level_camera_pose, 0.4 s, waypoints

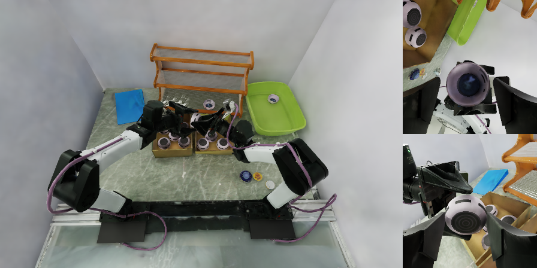R 1 626 459, -82 -18 54, 41 47 78, 64. L -20 635 463, 73 39 56, 9 -87 48, 87. Camera 854, 2 85 53, 100 -2 0
R500657365418482554541547578064 L495659366573539556509413548087

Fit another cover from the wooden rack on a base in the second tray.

R514661355417505555551544574050 L478659364566546559529412536088
